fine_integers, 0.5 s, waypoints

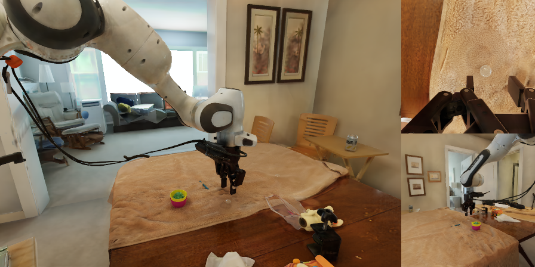R 680 -52 67, 0 0 -100, 18 98 0, 48. Camera 202 -455 441, 63 73 -27, 75 -66 -1
68004,-5182,6670,2791,31290,-46,4829

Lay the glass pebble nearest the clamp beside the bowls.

68194,-5117,1732,2785,31290,-1,4831
